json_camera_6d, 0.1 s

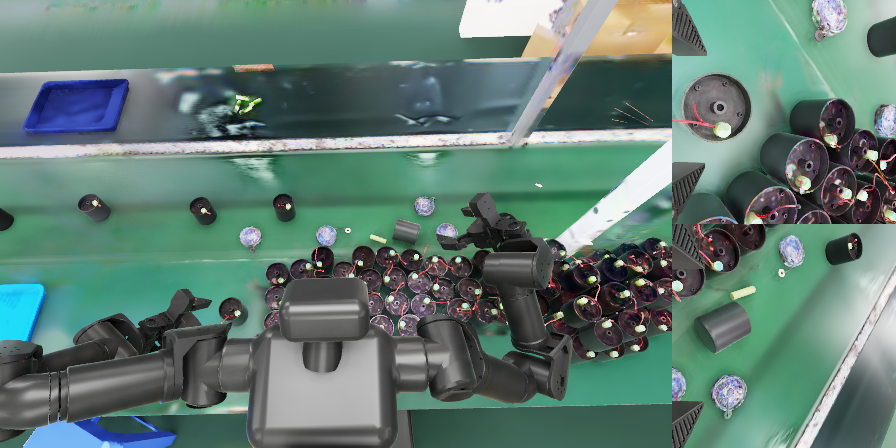R 323 0 1110, -43 -12 89, 72 -64 27, 108. L -344 270 1138, 42 1 91, 73 60 -34, 92. Camera 1227, -2 -46 -89
{"right": {"position": [0.323, 0.000, 1.110], "rotation": [-0.542, -0.759, -0.362, 0.720, -0.641, 0.266], "gripper": 0.108}, "left": {"position": [-0.344, 0.270, 1.138], "rotation": [0.546, -0.801, -0.245, 0.727, 0.599, -0.336], "gripper": 0.092}}

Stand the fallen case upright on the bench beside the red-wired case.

{"right": {"position": [0.289, -0.023, 1.145], "rotation": [-0.677, -0.688, -0.261, 0.622, -0.725, 0.296], "gripper": 0.108}, "left": {"position": [-0.362, 0.264, 1.092], "rotation": [0.547, -0.803, -0.239, 0.733, 0.597, -0.326], "gripper": 0.099}}
